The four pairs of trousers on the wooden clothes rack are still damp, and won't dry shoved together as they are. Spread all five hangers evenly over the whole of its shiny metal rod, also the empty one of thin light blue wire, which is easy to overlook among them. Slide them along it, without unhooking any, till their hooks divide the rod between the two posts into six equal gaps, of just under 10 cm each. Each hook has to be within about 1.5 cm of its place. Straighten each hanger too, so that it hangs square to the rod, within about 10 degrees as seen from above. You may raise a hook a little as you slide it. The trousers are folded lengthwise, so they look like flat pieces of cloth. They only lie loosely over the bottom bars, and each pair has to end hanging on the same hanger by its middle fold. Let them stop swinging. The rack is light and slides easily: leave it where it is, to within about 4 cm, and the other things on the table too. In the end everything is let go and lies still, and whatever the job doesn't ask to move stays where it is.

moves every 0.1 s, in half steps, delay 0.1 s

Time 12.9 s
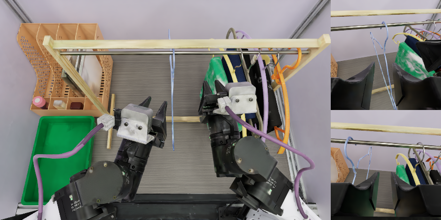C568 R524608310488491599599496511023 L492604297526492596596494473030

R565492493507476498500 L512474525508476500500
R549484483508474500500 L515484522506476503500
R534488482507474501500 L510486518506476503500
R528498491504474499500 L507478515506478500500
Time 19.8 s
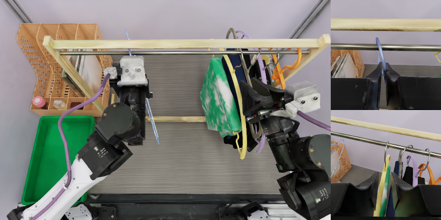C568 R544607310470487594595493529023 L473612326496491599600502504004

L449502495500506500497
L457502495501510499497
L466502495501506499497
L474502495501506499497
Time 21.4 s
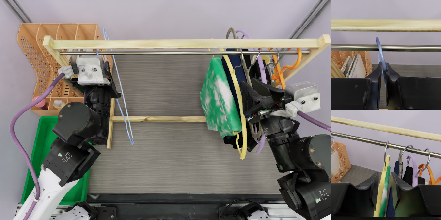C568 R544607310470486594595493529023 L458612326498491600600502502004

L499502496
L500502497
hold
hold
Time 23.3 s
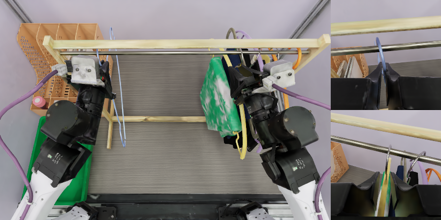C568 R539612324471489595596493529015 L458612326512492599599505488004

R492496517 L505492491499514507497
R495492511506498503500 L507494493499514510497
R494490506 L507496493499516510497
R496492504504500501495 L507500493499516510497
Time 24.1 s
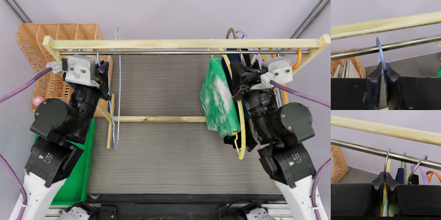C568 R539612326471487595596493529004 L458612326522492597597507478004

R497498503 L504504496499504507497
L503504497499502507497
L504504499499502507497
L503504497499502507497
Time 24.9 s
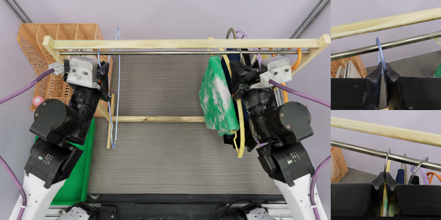C568 R538612327471486595596493529004 L458612325524493597597510477004

hold
hold
hold
hold
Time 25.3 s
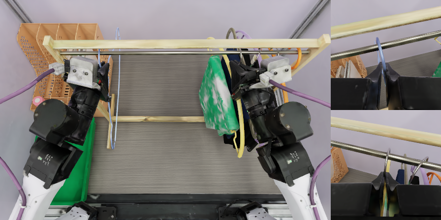C568 R538612327471486595596493529004 L458612325524493597597510476004

hold
hold
hold
R491488497 L500502503500498500540
R486478497 L500502503500498500540
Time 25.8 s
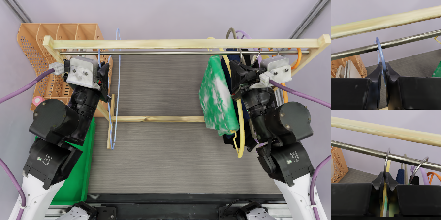C568 R538612327471486595596494529004 L458613325525494597597511476009

R465476496500502500497 L500498503501498499540
R449474498500504500497 L499486504507498496509
R431474497500508500497 L494478494508498494505
R428474497503514500497 L493476485508498494500
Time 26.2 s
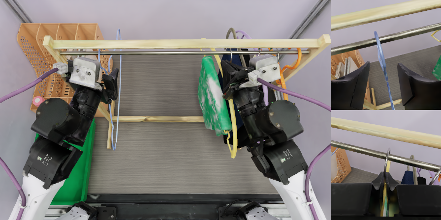C568 R529612326469488594595494531004 L458615325525498597596511476049

R455474498503514500497 L493476482508498494500
R460474501504518501497 L487470462507498496500
R459474502506520503497 L482464438507500496500
R453474502506518503497 L480462431507500496500
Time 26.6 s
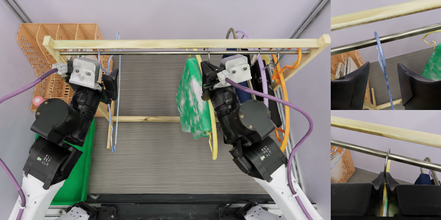C568 R518612326473489596596493527004 L458614323525497597596511475049

R441474501507516501497 L467460416507498496500
R442474503504518501497 L459466413506496497500
R445474503504518501497 L459476419
R435474501506516503497 L450484427
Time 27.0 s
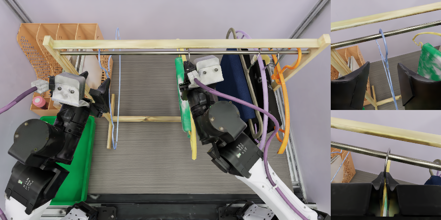C568 R505612326477489597597492523004 L454608311525493597596510476049

R436474500506516503497 L445492439
R446474498506514503497 L450500454
R446474498504514504497 L457502467
R455474498503514503497 L471502475
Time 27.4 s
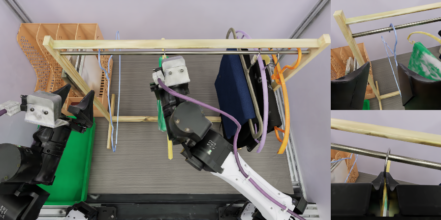C568 R492612326481488597598492518004 L446606303522493597597510478049

R458474498503514503497 L484504482
R465482496503510500497 L493504487
R477488495501508499497 L497500489
R486488495501508499497 L498498490
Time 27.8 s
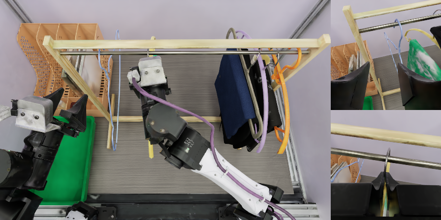C568 R484612327486487598599492513004 L444607302523495597597511478049

R489482495503506500497 L497496492
R490486496 L497494492
R491490495 L497494492
R493492496 L497496492
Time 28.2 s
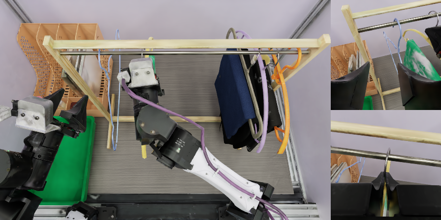C568 R481612327489486598599492510004 L444607301524495597597511477049

R490498496500502500497 L499498496
R487500496
R489500497 L501502504
R491500497 L503504506
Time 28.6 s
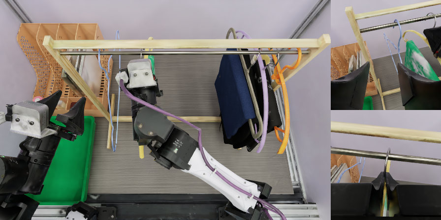C568 R481612327490486599599494509004 L443606300524493597597511477049

R493500499 L501502504
R493500499 L501502504
R493500499 L501498504
R493500499 L501498504
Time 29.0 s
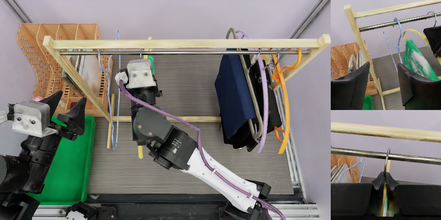C568 R481612327491486599599494509004 L443607300524494597597510477049

R494500497 L501498504
R497500497 L500496503
L500496500
L500494500
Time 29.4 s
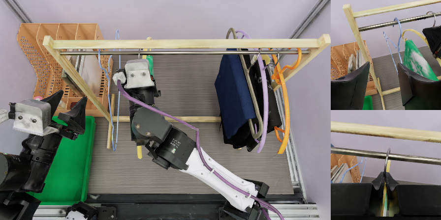C568 R480612326490486599599493509004 L444607301524495597597510477049

L500494497
L501494499
L500494497
L500496497
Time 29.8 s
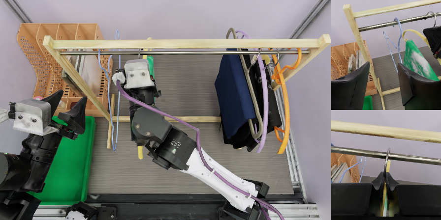C568 R480612326490486599599492509004 L444607301524494597597510477049

L500496500
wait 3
R500500500501500499527
R500500500501500499527
R500500500500500500524
R500504500
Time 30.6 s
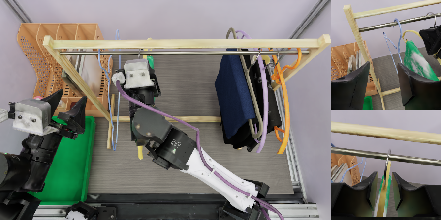C568 R480612326489486598599492510030 L444607301524494597597510477049

R501506501
R501506501
R500506500 L500496497
R503500489500502500524
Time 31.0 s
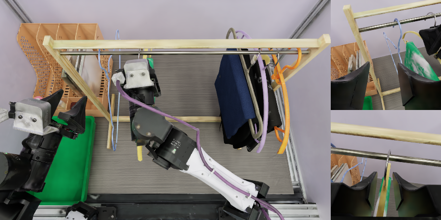C568 R480612326489485598599492510030 L444607301524494597597510477049

R504494476500500500524
R508482452500502500518
R516470429
R527462432
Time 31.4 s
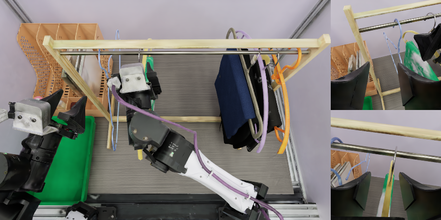C568 R476612322486486598599491512054 L444607301524494597597510477049

R558456434500508500500
R585460443499512499500
R595470447499514496500
R604480461497514494476
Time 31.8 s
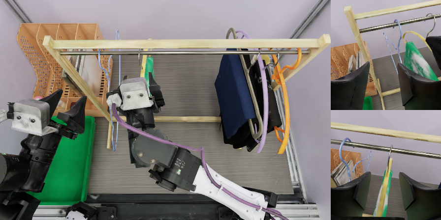C568 R483606312488486598599491511054 L444606301524494597597510477049

R607492475498514493476
R610502489497516492482
R586508500497514492500
R588508507498516493500
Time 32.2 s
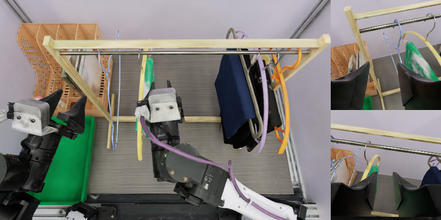C568 R496604307491486599599490508030 L444606301524494597597510477049

R592514508497516492500
R602522509496516487500
R586510505497512492500
R589506502497512492500
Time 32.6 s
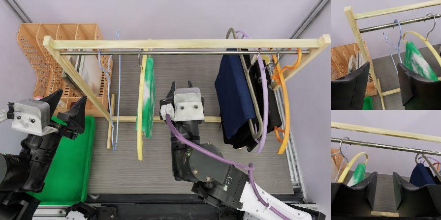C568 R509604308497487599599488501030 L444606301524494597597510477049

R586512500496510490500
R591526504494510486500
R572526506494508486500
R574522504494506486500
